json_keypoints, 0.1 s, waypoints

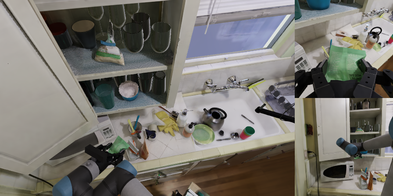R 414 -92 385, 10 -80 -59, -97 -21 12, 64. Camera 146 -5 1152, 36 -44 -82, -77 -64 0
{"arm": {"points": [401.9, 4.2, 455.2, 454.3, -83.2, 379.3, 372.7, -100.8, 389.8]}}

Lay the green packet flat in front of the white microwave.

{"arm": {"points": [491.9, 18.6, 335.2, 515.2, -76.3, 262.1, 470.8, -80.3, 266.9]}}
